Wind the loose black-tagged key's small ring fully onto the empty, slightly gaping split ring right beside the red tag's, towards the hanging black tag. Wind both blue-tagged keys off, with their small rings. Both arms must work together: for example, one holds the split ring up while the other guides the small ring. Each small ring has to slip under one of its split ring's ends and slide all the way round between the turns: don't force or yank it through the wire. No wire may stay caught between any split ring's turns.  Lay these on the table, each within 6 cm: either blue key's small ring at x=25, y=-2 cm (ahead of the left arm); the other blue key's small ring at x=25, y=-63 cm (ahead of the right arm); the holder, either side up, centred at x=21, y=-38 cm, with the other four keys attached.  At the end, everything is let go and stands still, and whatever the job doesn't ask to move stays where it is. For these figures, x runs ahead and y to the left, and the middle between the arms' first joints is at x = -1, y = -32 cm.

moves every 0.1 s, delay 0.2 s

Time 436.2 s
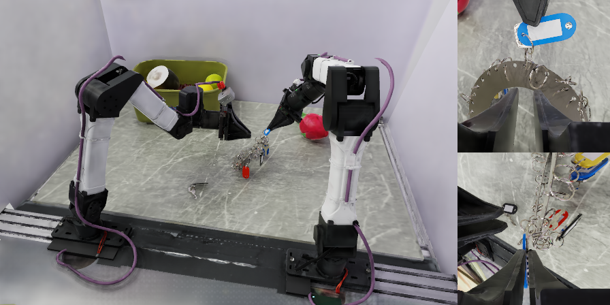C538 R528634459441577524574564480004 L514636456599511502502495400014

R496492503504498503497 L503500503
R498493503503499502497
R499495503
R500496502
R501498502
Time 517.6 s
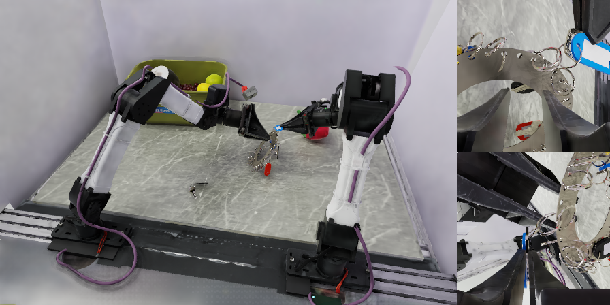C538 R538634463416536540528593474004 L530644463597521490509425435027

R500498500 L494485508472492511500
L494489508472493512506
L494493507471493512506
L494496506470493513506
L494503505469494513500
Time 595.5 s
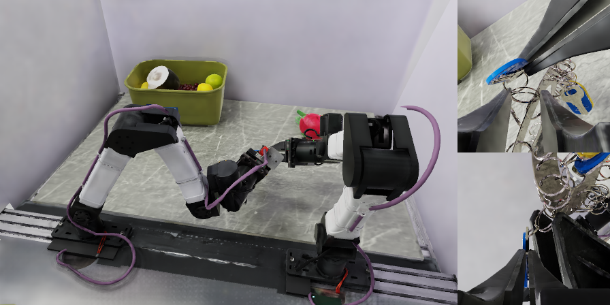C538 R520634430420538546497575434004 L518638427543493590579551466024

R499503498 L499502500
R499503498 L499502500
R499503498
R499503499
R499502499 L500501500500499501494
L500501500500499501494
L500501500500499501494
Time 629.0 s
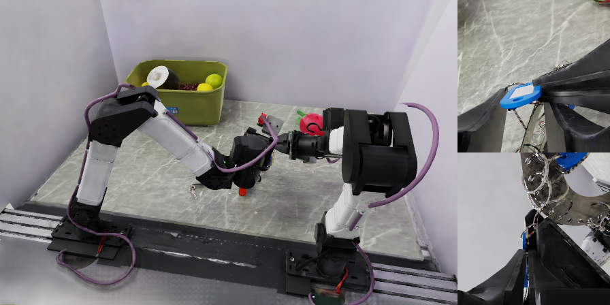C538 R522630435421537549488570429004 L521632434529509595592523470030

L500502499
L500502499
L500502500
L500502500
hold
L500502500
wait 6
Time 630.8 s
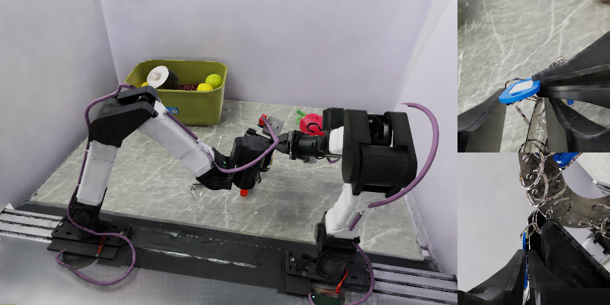C538 R522630435422537550488570429004 L521633434529509595592525469036

R511503498500496500497 L510505496505504503500
R512503498500495501497 L511505496506504503500
R511503498500494501497 L512502496506504502500
R510502496501493501497 L513498496506505501500
R510501495501492501497 L513496496506505501500
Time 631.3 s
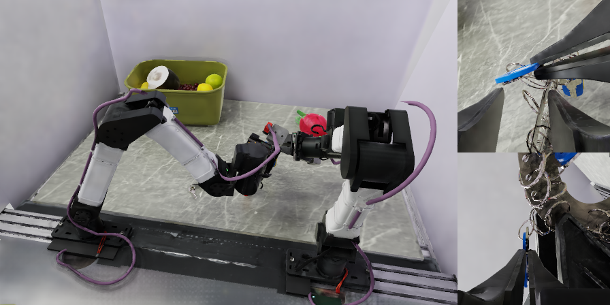C538 R526632435422539549489569428004 L523637432532507594589533467037

R510500495502492502497 L514494497506505500500
R509500495501492502497 L514494497506504499500
R507500494501493503497 L514493497506504499500
R505498494501493503497 L512492497505504498500
R505497494502493503497 L512492497505504498500
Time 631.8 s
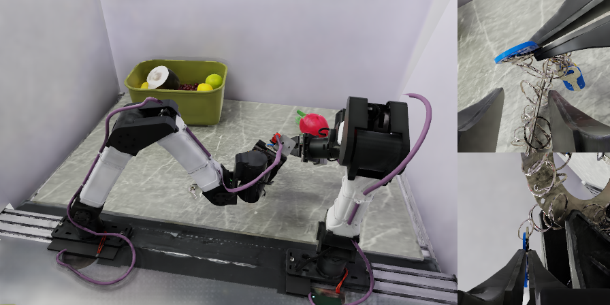C538 R531634435421540546493569428004 L526640432536504593585540466037

R506496494502493504497 L512491497505504498500
R506496495502494504497 L512492496505504497500
R503495495501495505497 L510492497503503497500
R499493495501495505497 L507491497502503496500
R498492496501496505497 L506489498501502495500
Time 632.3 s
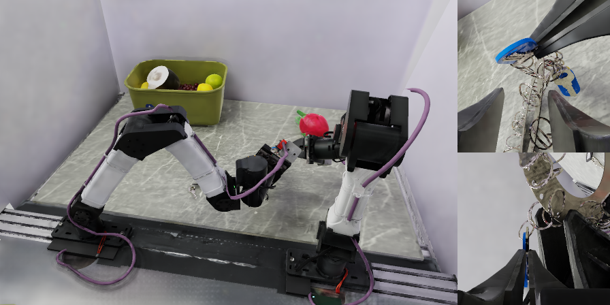C538 R534636434420541543497569428004 L529641431539501592582546465037

R498491498501496505497 L505489499501502495500
R498491498501497505497 L504490499501501495500
R498492499501498505497 L504490499501501495500
R499494498501498504497 L504491499500501495500
R499496499500499503497 L503494499500501497500
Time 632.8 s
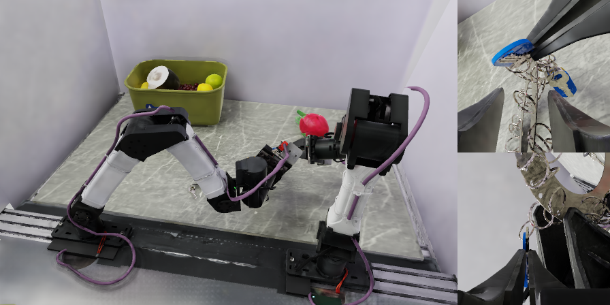C538 R534635433418540541498569428004 L530640430540499592582545465037

L502497499
hold
hold
hold
hold
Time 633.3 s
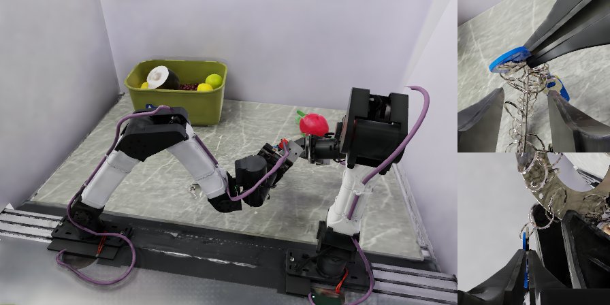C538 R533634433416537540497570428004 L531639430541498591583543464037

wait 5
R501501501500496500497 L499499501502503502500
R501500502500491500497 L499499502504505504500
R501501502500487500497 L498499503506507506500
R499502497500484500497 L496500503508508508500
R497502491500483501497 L495502503508509510500
R496502488499482501497 L494500505509509509500
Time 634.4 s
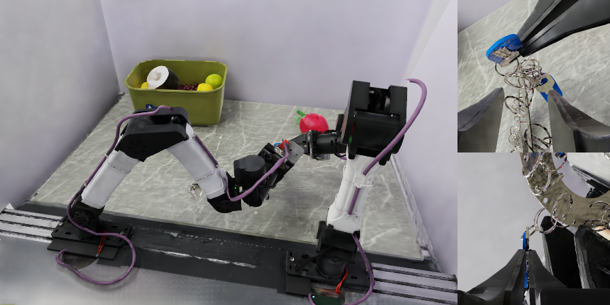C538 R535634437414538535502570429004 L532638429545497589580546461037

R496501486498486501497 L494498507509508509500
R494500485498490501497 L493496509509508508500
R493500483497494501497 L493494509507505506500
R493500486497496501497 L492494508505503503500
R494500489497497501497 L492493508503500501500
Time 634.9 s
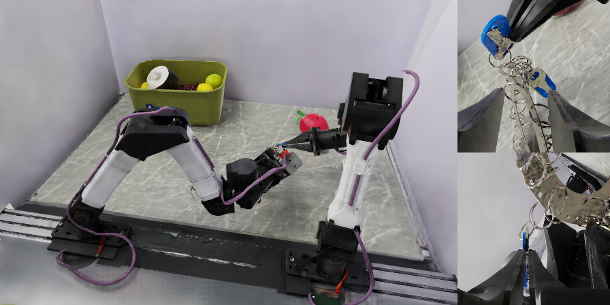C538 R536634437410537523512571431004 L532640429556495582569558456037

R494500491497497501497 L491492508
R495501492497498501497 L491493508
R497501494 L490494508
R499502496 L491494507
R499502497 L494495505
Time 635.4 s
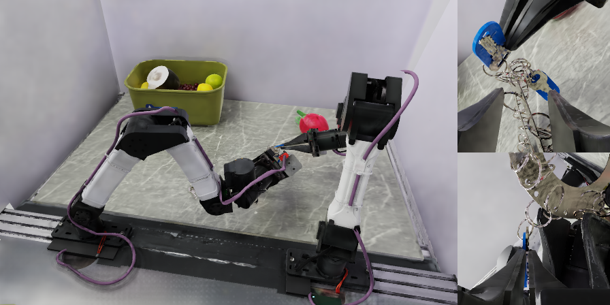C538 R534634435409537520514571431004 L532640429559494581566560456037

R500502498 L497497502
hold
hold
hold
hold
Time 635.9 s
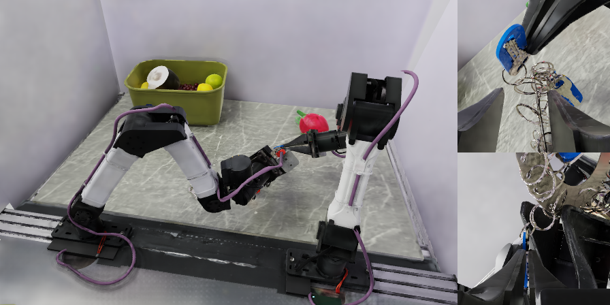C538 R534634434409537519513570430004 L530639431558493581567560457037

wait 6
L501500500502500502500
L502500500504500503500
L504500500506499505495
L505500500507499505495
L505503500505499505492
L506504500504500503495
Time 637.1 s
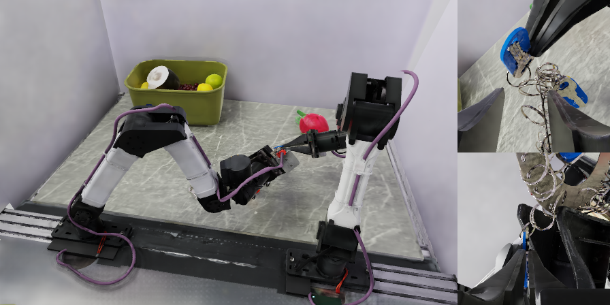C538 R534634434409537519513570430004 L530638431557492582566563460034

L506506500
L507507499
L507508499
L506508499
L503506500
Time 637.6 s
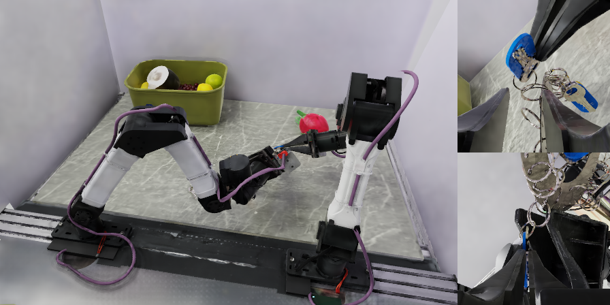C538 R534634434409537519513570430004 L530637431557490582565566462028

L502503500
hold
hold
hold
hold
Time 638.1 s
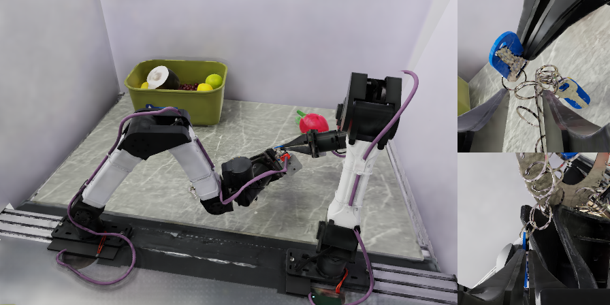C538 R534634434409537519513570430004 L531638431557490582564567463028

hold
L501502499
R501500500 L503502499
L503502500
L504501502
L503501502
L503500500
L502500499
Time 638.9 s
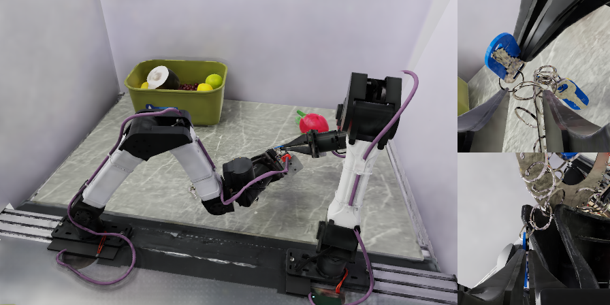C538 R534634434409537520513570430004 L532639431557490582565567463028

hold
hold
hold
hold
hold
hold
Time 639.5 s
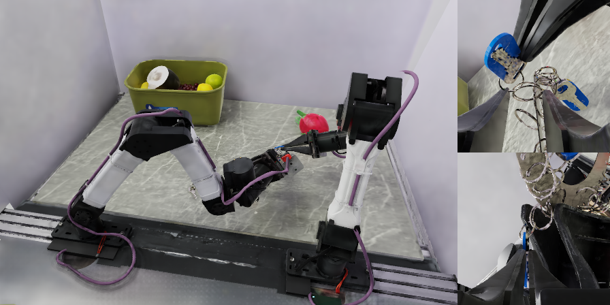C538 R534634434409537520513570430004 L532639432557490582565567463028

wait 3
L502500500498500498506
L502500501496499496506
L502500501495499494500
L502499501493498492500
L501499501493497491500
L501499501492497491500
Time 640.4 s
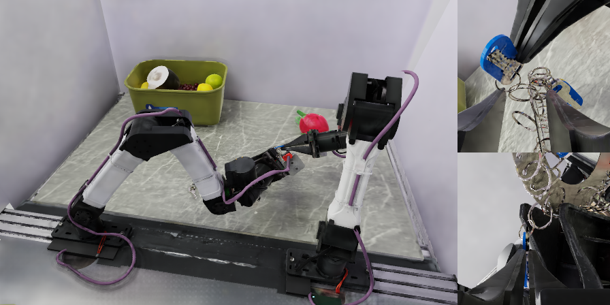C538 R535634434409537519513570430004 L533639432556491582566565462034

L501499501494498492500
L500499501495498494500
L499498501497499495500
L498498501498499496500
L497498501498499497500
